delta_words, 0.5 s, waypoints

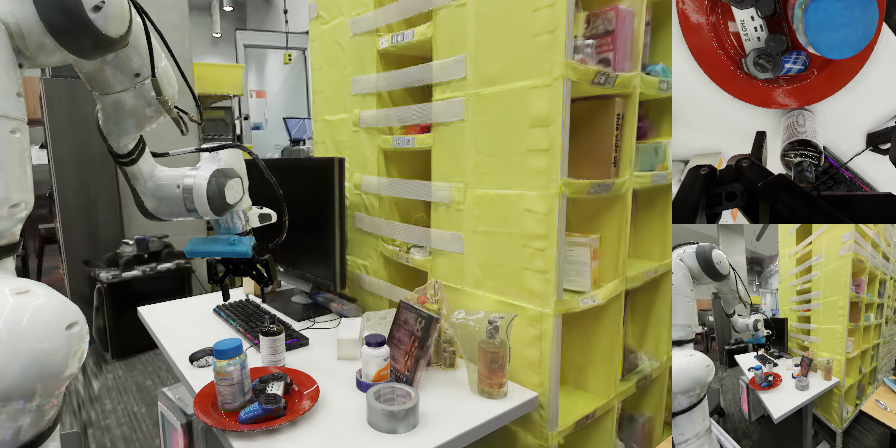R -205 300 946, 6 99 15, -97 2 25, 87. Camera 503, -1 14 99, 100 4 0

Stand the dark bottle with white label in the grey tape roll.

R right 33 down 41 away 97 tipnear 4 cw 1 tipleft 2 open 1
